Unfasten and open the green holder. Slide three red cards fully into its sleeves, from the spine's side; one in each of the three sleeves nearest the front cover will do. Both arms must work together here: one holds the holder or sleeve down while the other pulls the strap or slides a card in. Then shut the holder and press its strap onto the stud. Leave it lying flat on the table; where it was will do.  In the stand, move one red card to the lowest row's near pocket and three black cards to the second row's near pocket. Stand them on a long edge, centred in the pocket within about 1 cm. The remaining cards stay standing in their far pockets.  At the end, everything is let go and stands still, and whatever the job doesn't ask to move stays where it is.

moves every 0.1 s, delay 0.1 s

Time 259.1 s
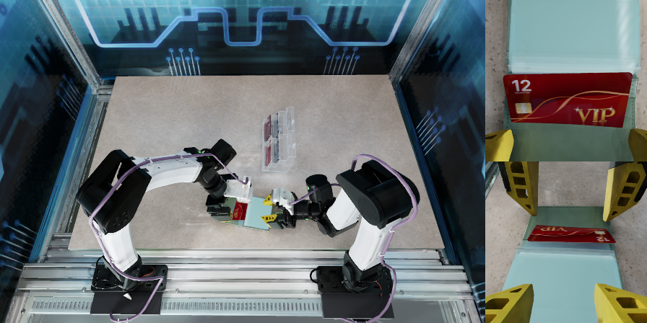C559 R512725347409538514514498599041 L490727351539591488484494402081

R502504498
R502504498
R502504498
R502504498
R502504498 L500497500500500500514
R502504498 L500494500500500500514
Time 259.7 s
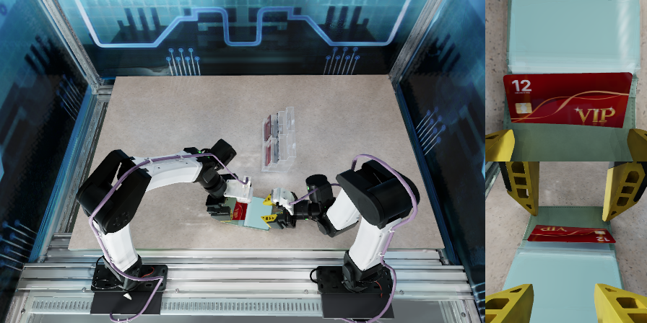C559 R512725347409538514514498599041 L490727351539591488484494402082

R502504498 L501492500500500494508
R502504498 L502491499500500489500
R502504498 L503492498500500484500
R502504498 L507493500499500479500
R502504498 L511492503500501476500
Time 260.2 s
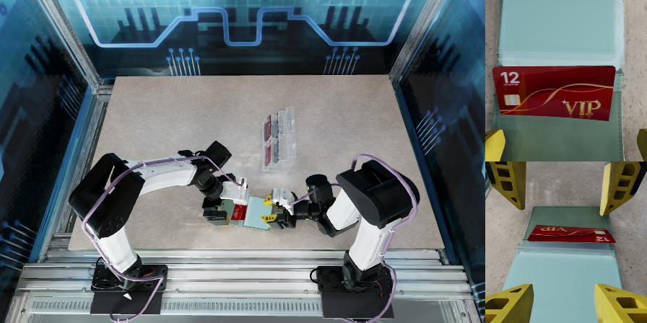C559 R512725347409538514514498599041 L488726349544589487485494401093

R502504498 L514490505501502474500
R502504498 L516488505502502474500
R502504498 L516487505502503474500
R502504498 L516487505502503474500
R502504498 L515488505501502474500
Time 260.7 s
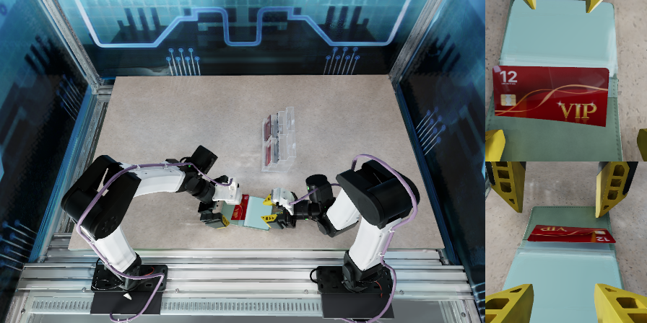C559 R512725347409538514514498599041 L488727348562577487486494401093

R502504498 L514488505501502474500
R502504498 L514490505500502475500
R502504498 L513491505499501475500
R502504497 L512494504498501476500
R502504498 L509496502497501481500
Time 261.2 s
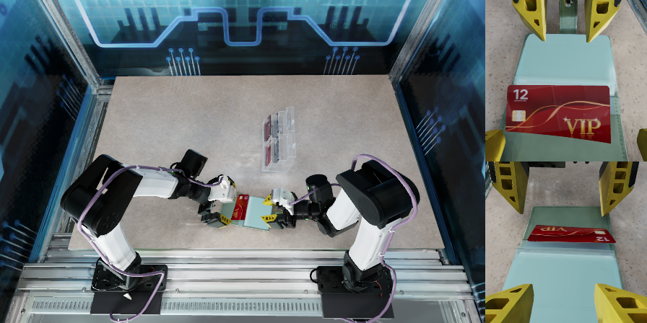C559 R512725347409538514514498599041 L490725349577562488486498401093

R502504498 L508494503499502486500
R502504498 L507493503500502490500
R502504498 L505496502500502492500
R502504498 L503498501499502494500
R502504498 L502500500498502495500
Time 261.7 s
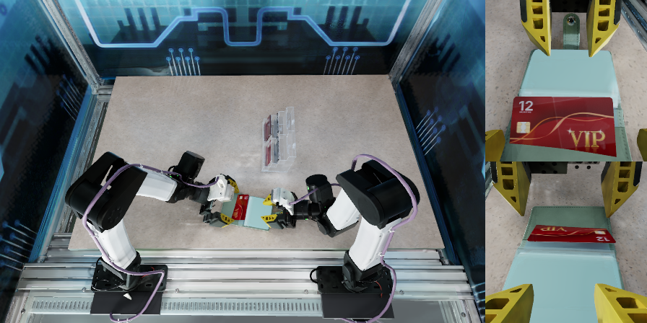C559 R512725347409538514514498599041 L492724349584552488487499401093

R502504498 L501501499498502497500
R502504498
R502504498
R502504498
R502504497
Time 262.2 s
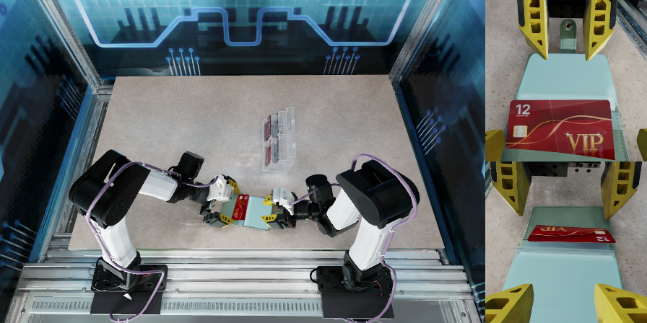C559 R512725347409538514514498599041 L493724349586548485485498401093

R502504498
R502504498
R502504498
R502504497
R502504498
R502504498
R502504498
R502504498
R502504498
R502504498
R502504498 L501501503502500500500
R502504498 L501502504503499500500
R502504498 L501504504
R502504498 L501505504503499499500
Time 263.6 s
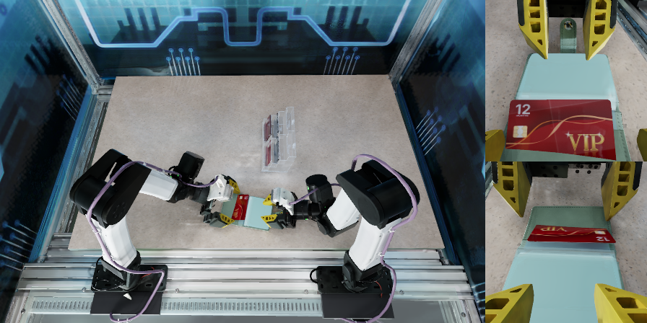C559 R512725347409538514514498599041 L493724349586548485484498401093

R502504498 L501507504503499499500
R502504498 L500508503503499500500
R502504498 L500505502
R502504497 L500503502
R502504498 L499502501
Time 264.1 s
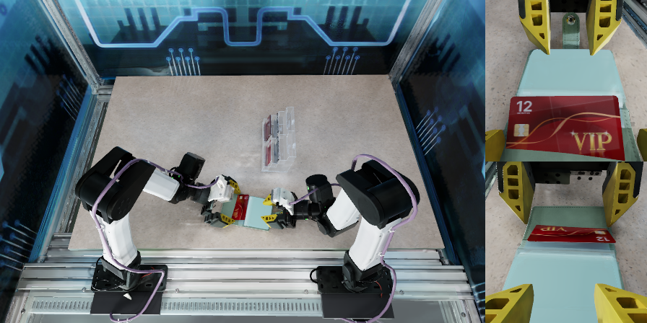C559 R512725347409538514514498599041 L493726350587548486484498401093

R502504498 L499503501
R502504498 L499502501
R502504498 L499503500
R502504498 L499503500
R502504498 L498503499
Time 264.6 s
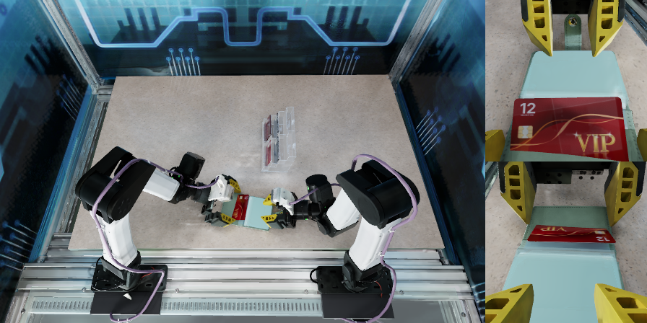C559 R512725347409538514514498599041 L493726350587548487485500401093

R502504498 L498503498
R502504498 L498503497
R502504498 L499502498
R502504498
R502504497
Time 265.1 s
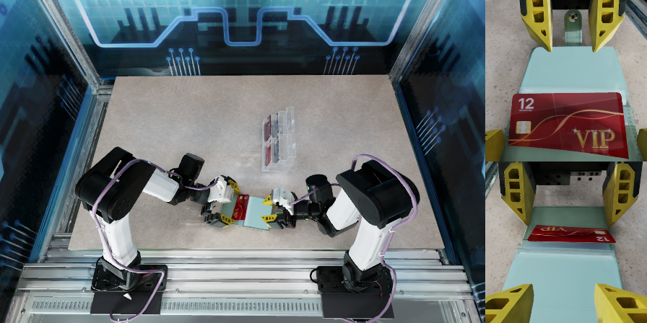C559 R512725347409538514514498599041 L493727350587548487485501401093

R502504498
R502504498 L500501499
R502504498 L500502498499501500500
R502504498 L500503498
R502504498 L500504498
R502504498 L500504498
R502504498 L501503499
R502504498 L501503499
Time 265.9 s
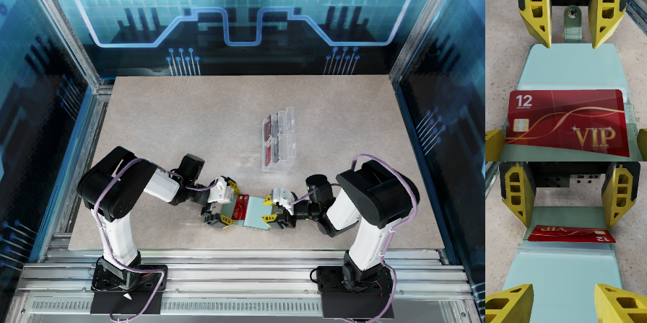C559 R512725347409538514514498599041 L493728350586549487485500401093

R502504498 L500503499
R502504498 L500503498
R502504498 L500503498
R502504498 L500503498
R502504498 L499503498
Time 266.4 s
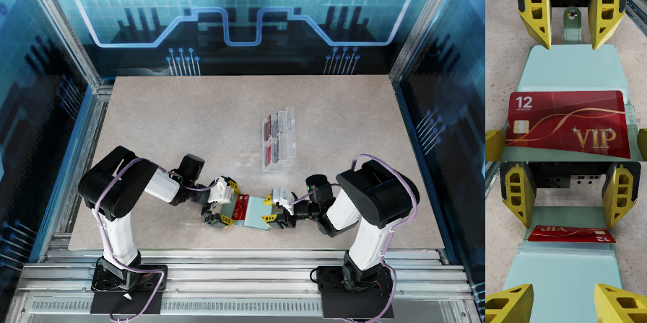C559 R512725347409538514514498599041 L493728350587548487485501401093

R502504498 L499503499
R502504498 L499502499
R502504498 L499502499
R502504498 L499502499500500501495
R502504498 L499501498500500501495
R502504498 L499501499500500501495
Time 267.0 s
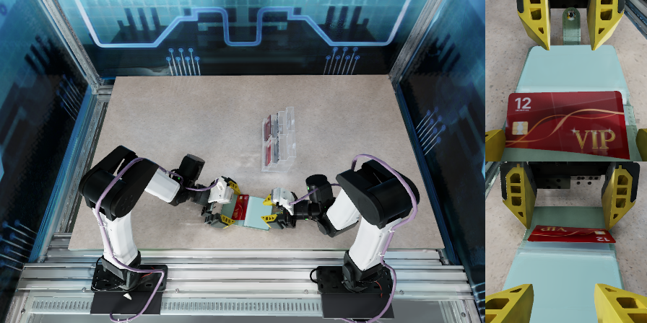C559 R512725347409538514514498599041 L493728350587547486484500401090

R502504498 L499501500500500501495
R502504498 L499501501500499501495
R502504498 L499501501501499501495
R502504498 L499501501500499501495
R502504498 L499501501500499501495
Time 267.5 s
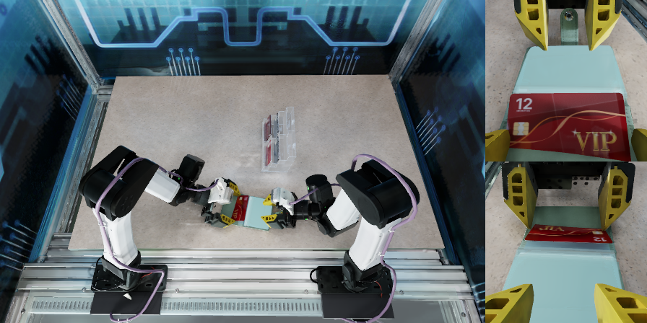C559 R512725347409538514514498599041 L493728349587547486484500401085

R502504498 L499501501500499501507
R502504498
R502504498 L499498501
R502504498 L499496500
R502504498 L499494500500500501500
R502504498 L499492501501500502500
R502504498 L498491501501501504500
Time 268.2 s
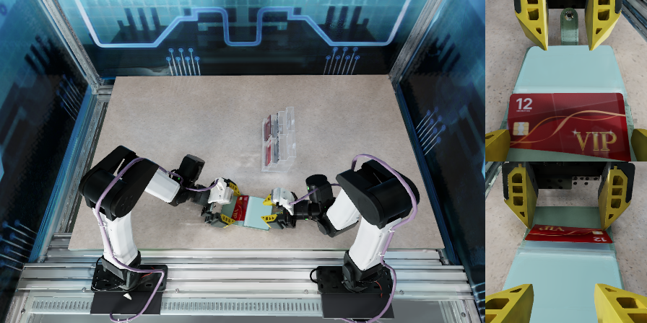C559 R512725347409538514514498599041 L493728349587547486484500401085

R502504498 L497490502502502507500
R502504498 L497490503502502508500
R502504498 L498490504502503508500
R502504498 L498490504502502508500
R502504498 L499489504503502508500
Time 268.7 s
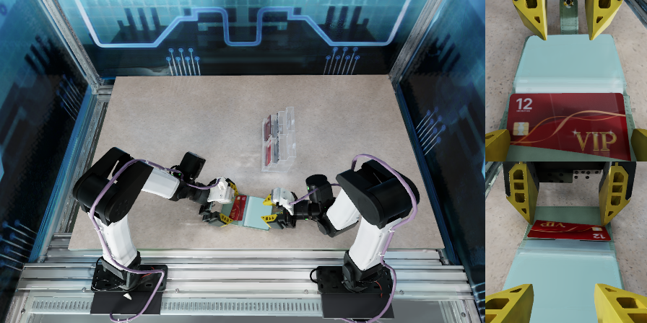C559 R512725347409538514514498599041 L491728350582555485482500402085

R502504498 L499489504503501508500
R502504498 L499489504503500508500
R502504498 L500489504502500508500
R502504498 L500489504503500508500
R502504498 L501489504503500508500
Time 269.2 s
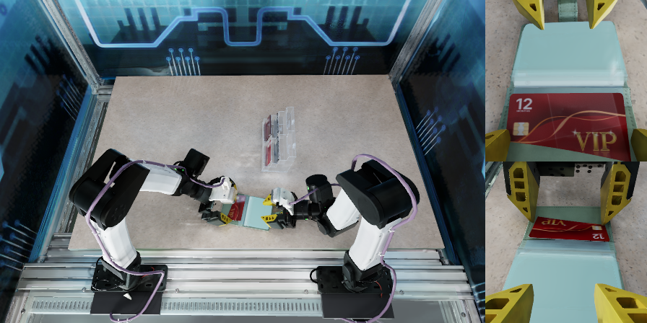C559 R512725347409538514514498599041 L490728350575565486481500402085

R502504498 L501489504503500508500
R502504498 L501489504502500507500
R502504498 L502489504502500505500
R502504498 L504490503
R502504498 L506491503
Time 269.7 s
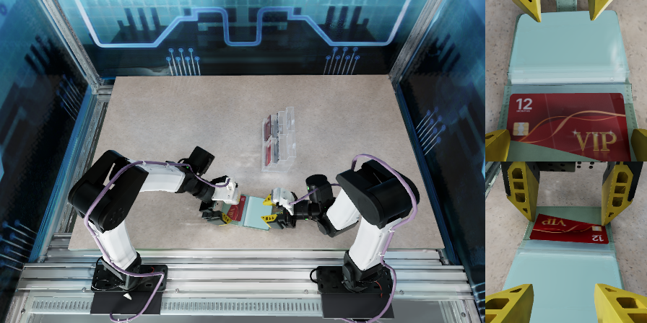C559 R512725347409538514514498599041 L490728350568572486480500402085

R502504498 L506490503
R502504498 L506490503
R502504498 L506490503
R502504498 L506490503
R502504498 L506489503
R502504498 L506489503
R502504498 L506489503
R502504498 L506489503
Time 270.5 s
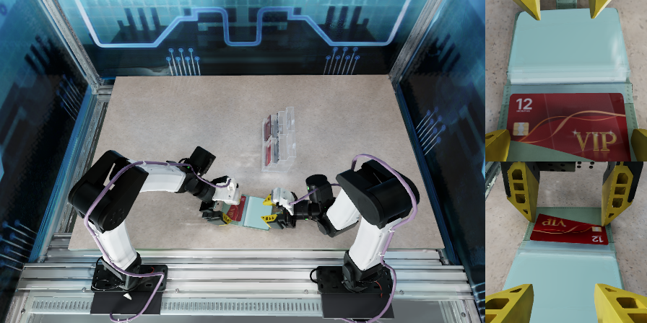C559 R512725347409538514514498599041 L490729350567573486480500402085

R502504498 L505490503
R502504498 L505490503
R502504498 L505490503501499497500
R502504498 L505491503501499496500
R502504498 L504492503501500496500
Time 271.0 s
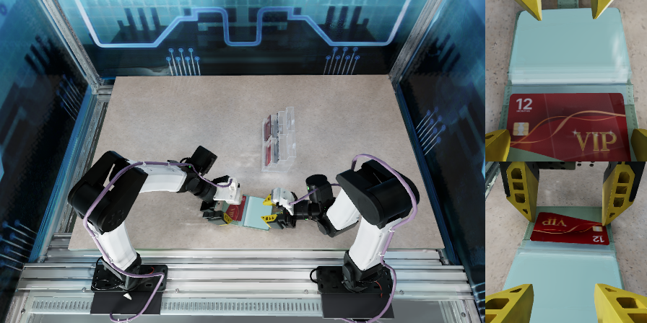C559 R512725347409538514514498599041 L490728350566574487481500402085

R502504498 L503494501
R502504498 L503496501
R502504498 L503496501
R502504498 L500495500
R502504498 L497494500
R502504498 L497493499
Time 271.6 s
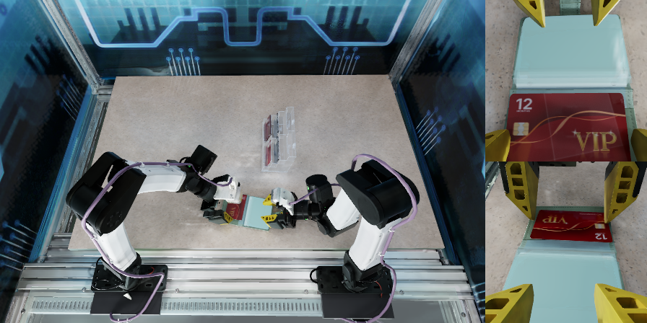C559 R512725347409538514514498599041 L491727350567573488481501402085

R502504498 L496493499
R502504498 L495493498
R502504498 L496493498
R502504498 L496495498
R502504498 L496498497
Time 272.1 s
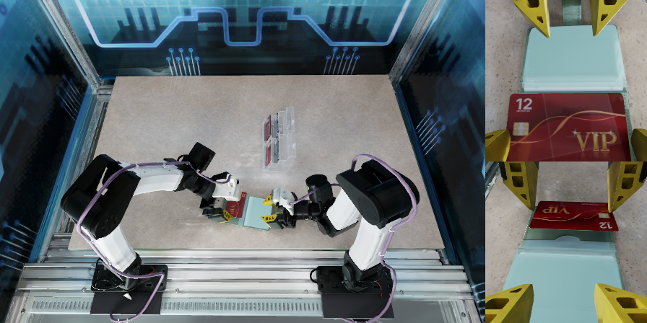C559 R512725347409538514514498599041 L491723351568572489482502402085

R502504498 L496500497
R502504498 L496501498
R502504498 L497501498
R502504498 L497501498
R502504498 L498501498
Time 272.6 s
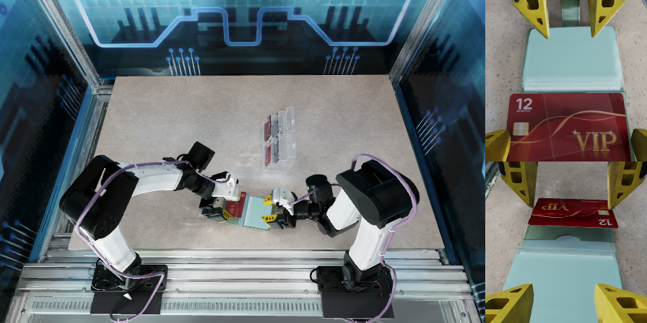C559 R512725347409538514514498599041 L490723351568572488481501402085

R502504498 L499501499
R502504498
R502504498
R502504498
R502504498
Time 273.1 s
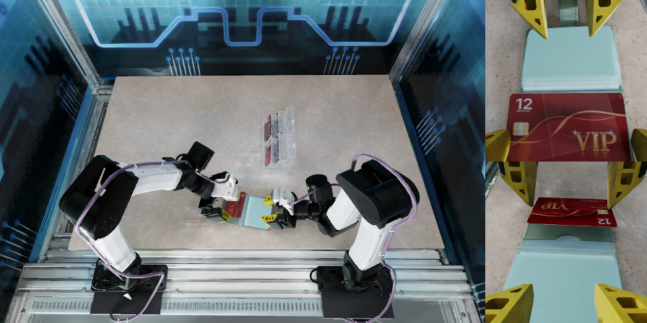C559 R512725347409538514514498599041 L490723351568572488480502402085

R502504498
R502504498
R502504498 L500503500
R502504498 L499505500499499501500
R502504498 L499507499
R502504498 L499510499498498501500
R502504498 L499511499
R502504498 L499513499
R502504498 L500513498498498501500
R502504498 L501514497498498501500
R502504498 L502514496497498501500
R502504498 L502515495497498502500
R502504498 L502515494496498502500
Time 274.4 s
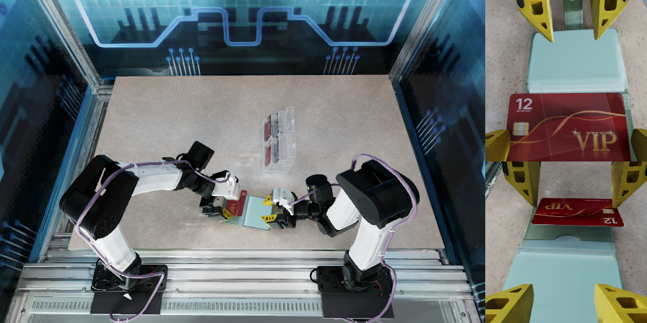C559 R512725347409538514514498599041 L491722352569571489481504402085

R502504498 L502515494496498502500
R502504498 L502515494497499502500
R502504498 L501515494497499502500
R502504498 L500514494497499502500
R502504498 L500514494497499502500
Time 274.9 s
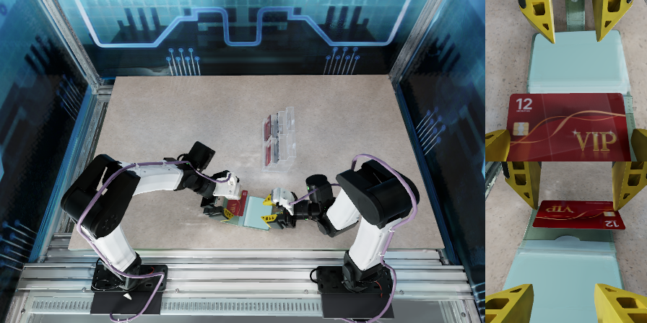C559 R512725347409538514514498599041 L492723352570571489482503402085

R502504498 L500514494497499502500
R502504498 L499513494497499502500
R502504498 L498508497
R502504498 L499503500
R502504498 L499501501
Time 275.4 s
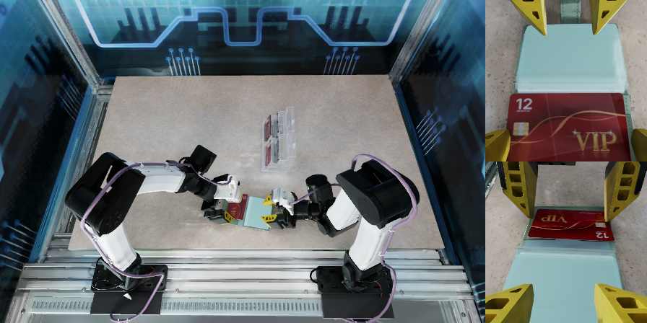C559 R512725347409538514514498599041 L492726350569571487482500402085

R502504498
R502504498
R502504498
R502504498 L499501500
R502504498 L500502499
R502504498 L500502499
R502504498 L501502499
R502504498 L502501500
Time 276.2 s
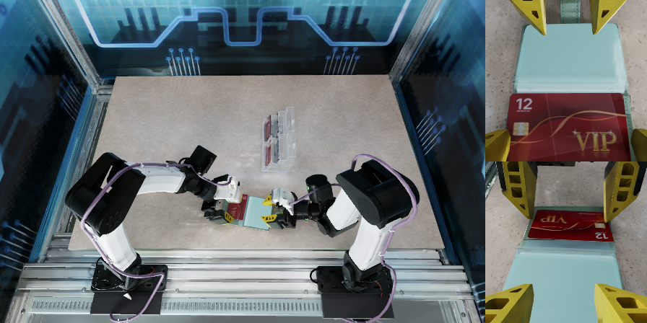C559 R512725347409538514514498599041 L492726350569571487482500402085

R502504498 L503501500
R502504498 L502501500
R502504498
R502504498
R502504498
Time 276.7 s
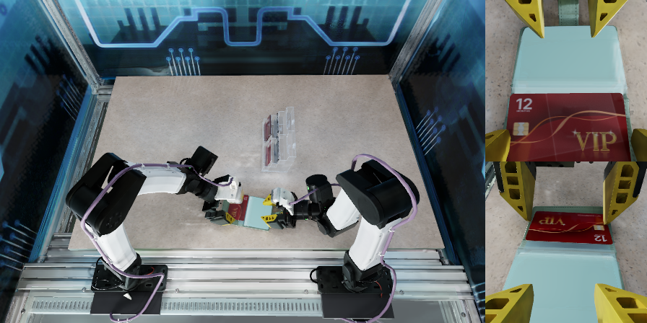C559 R512725347409538514514498599041 L492726350569571487482500402085

R502504498
R502504498
R502504498
R502504498
R502504498 L502500500
R502504498 L503499500
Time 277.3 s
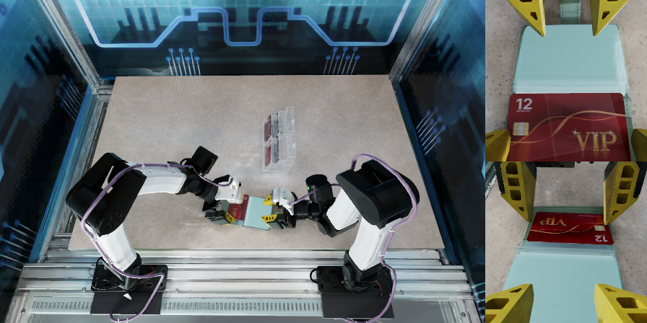C559 R512725347409538514514498599041 L492726350569572488483500402085

R502504498 L505499500
R502504498 L506499501
R502504498 L507498502
R502504498 L508497502
R502504498 L509496503
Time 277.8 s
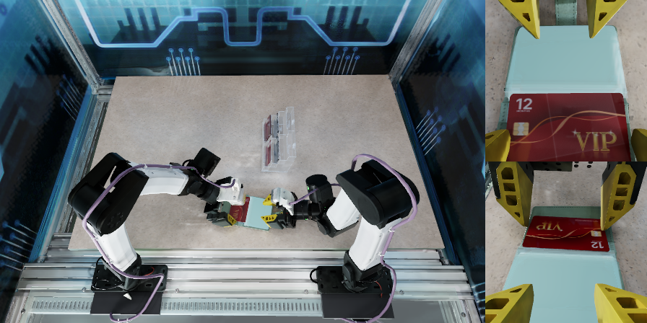C559 R512725347409538514514498599041 L494727348568572487482499402085

R502504498 L510496504
R502504498 L508495505
R502504498 L506495506
R502504498 L505494506
R502504498 L505494506
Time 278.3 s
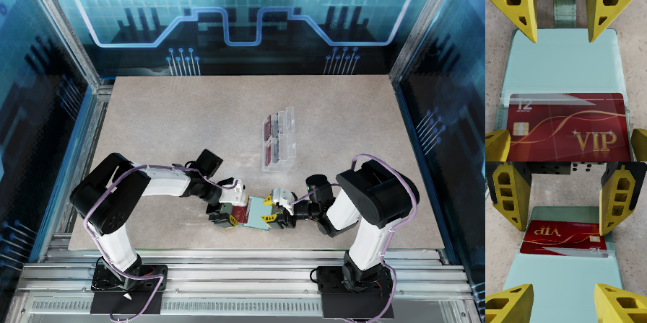C559 R512725347409538514514498599041 L495728348568572487483498402085

R502504498 L505494506
R502504498 L505494506
R502504498 L505494506
R502504498 L504495504
R502504498 L503497502
R502504498 L502497501
R502504498 L502497501
R502504498 L502497501
R502504498 L502497501
R502504498 L502497501
R502504498 L502497501
R502504498 L502497501
R502504498 L502497501
R502504498 L502497501
R502504498 L502497501
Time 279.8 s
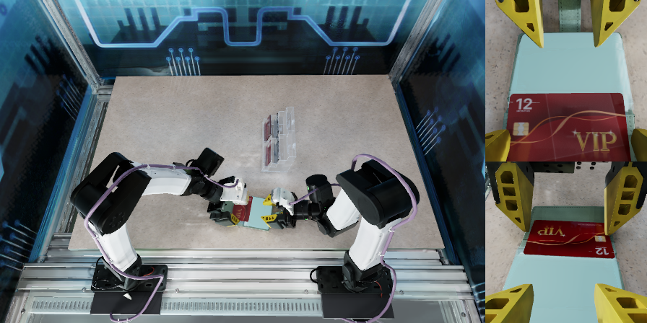C559 R512725347409538514514498599041 L496727349568573488483499401085

R502504498 L502498501
R502504498 L502497501
R502504498 L502497501
R502504498 L502498501
R502504498 L502498501
R502504498 L502498501
R502504498 L502499501
R502504498 L502500500
R502504498 L504500500
R502504498 L505500500
R502504498 L507500500
R502504498 L508500499
R502504498 L510501499
R502504498 L511501499
R502504497 L510501499
R502504497 L509501499
R502504497 L508501499
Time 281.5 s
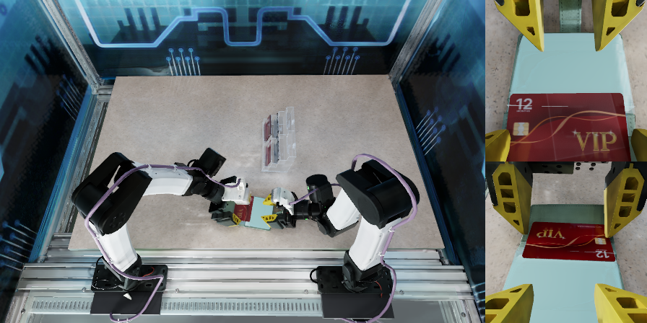C559 R512725347409538514514498599041 L497727349567573488484499401085

R502504497 L508501499
R502504497 L508501499
R502505497 L507501499502501498500
R502504497 L507501499502501498500
R502504497 L507501499502502498500
R502505497 L505501499502502498500
R502505497 L503501500502502498500
R502504497 L501501500502502498500
R502504497 L499501501502502498500
R502505497 L497501501502502498500
R502505497 L495501501502502498500
R502504497 L494501500502502498500
R502504497 L492501500502502498500
R502504497 L490501500502502498500
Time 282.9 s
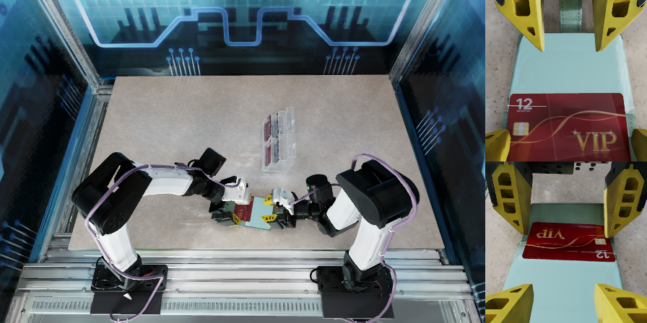C559 R512725347409538514514498599041 L497727349567573488484499401085

R502505497 L488501500
R502505497 L486501499
R502505497 L485502498
R502505496 L484502498
R502505496 L483502497
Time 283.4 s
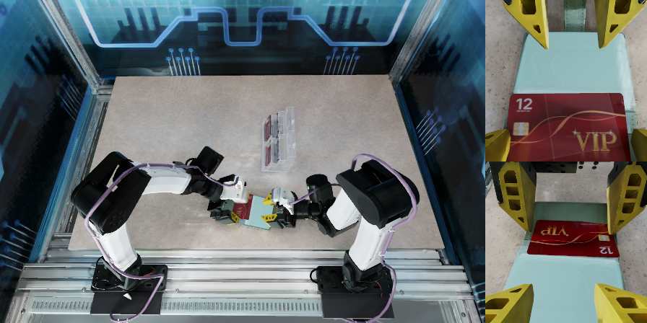C559 R512725347409538514515498599041 L496726351569572489483501401085

R502505496 L483503495
R502505496 L485503494
R502505495 L485504494
R502505496 L485504494
R502505496 L485504494
R502505496 L486504494
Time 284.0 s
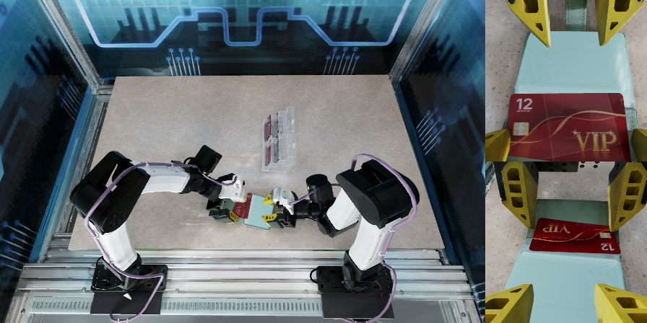C559 R512725347409538515515498599041 L495726351569571489482501402085

R502505495 L489503493
R502505495 L493504490499502502500
R502505496 L495506490498502503500
R502505496 L496506493498501503500
R502505496 L497505494497500503500
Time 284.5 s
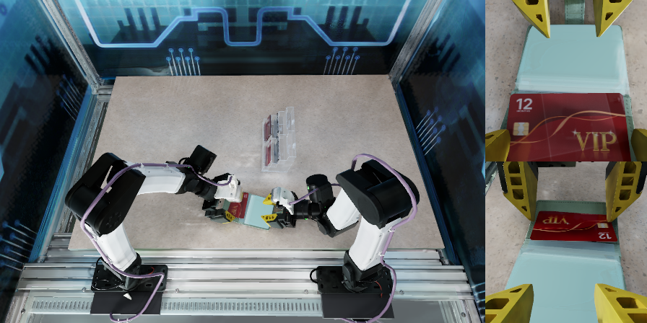C559 R512725347409538515515498599041 L492726351570571490482503402085

R502505496 L498504495498500503500
R502505496 L498504497
R502505496 L498503499
R502505496 L499502500
R502505496 L499502500
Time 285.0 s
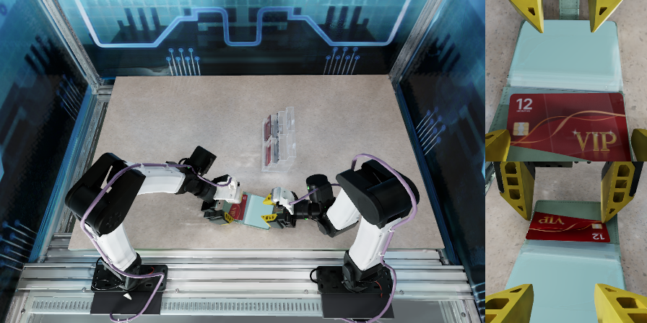C559 R512725347409538515515498599041 L491726350569572488482501402085

R502505496 L500502501
R502505496
R501505496
R501505496
R502505496
R502505496
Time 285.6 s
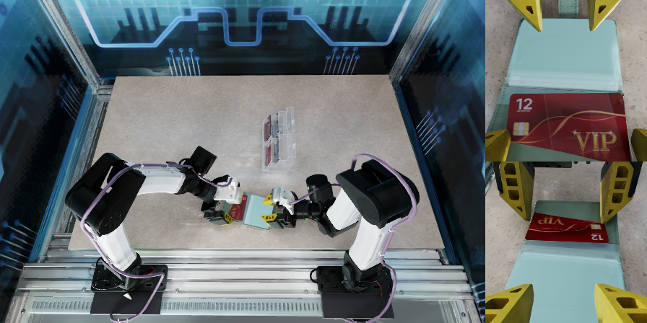C559 R512725347409538514515498599041 L491727350568572488482501402085

R502500496 L496499502
R502495496 L493497502499500500500
R502492496497500497500 L492493502
R502488496498500496500 L492489502
R502485498499501494500 L493483503
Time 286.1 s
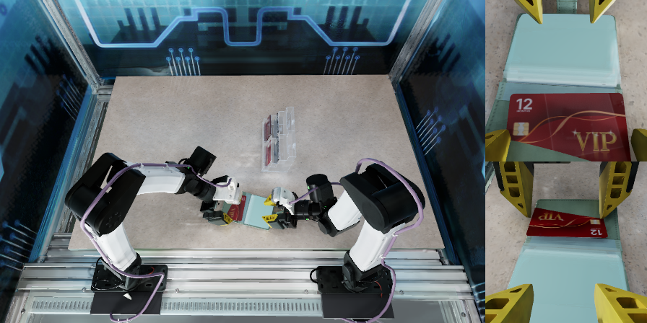C559 R512725347410540514516500599041 L491727350568573488482500402085

R502483500500501492500 L495479504
R499479502501500492500 L498481505501500497500
R497477505503500493500 L501485505502501497500
R495477507504499495500 L502488506502501497500
R493479507505498499500 L503488507502501496500
